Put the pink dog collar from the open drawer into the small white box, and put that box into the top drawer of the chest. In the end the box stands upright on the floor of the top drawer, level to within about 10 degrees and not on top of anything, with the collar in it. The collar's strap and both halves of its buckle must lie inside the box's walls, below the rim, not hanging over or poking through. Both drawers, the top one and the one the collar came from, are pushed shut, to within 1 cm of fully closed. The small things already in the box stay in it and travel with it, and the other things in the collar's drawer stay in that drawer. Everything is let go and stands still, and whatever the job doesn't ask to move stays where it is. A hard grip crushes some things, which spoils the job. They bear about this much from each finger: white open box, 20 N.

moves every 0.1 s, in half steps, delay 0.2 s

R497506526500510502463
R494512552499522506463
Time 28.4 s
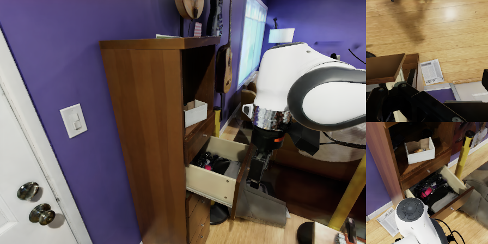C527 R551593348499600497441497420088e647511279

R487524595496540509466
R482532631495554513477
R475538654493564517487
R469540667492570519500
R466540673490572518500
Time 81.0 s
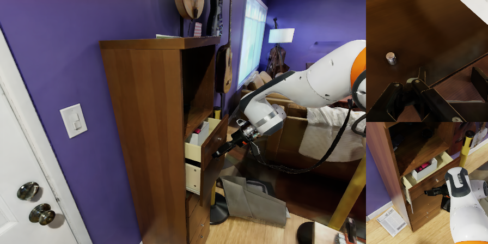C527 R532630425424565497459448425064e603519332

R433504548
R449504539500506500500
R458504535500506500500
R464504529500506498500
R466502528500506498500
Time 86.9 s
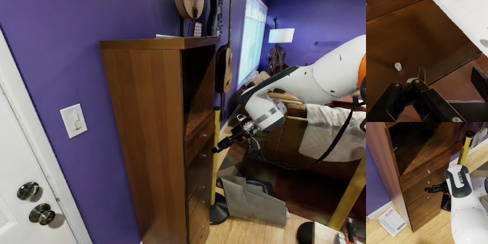C527 R533624426424565499457448426064e605517329

done
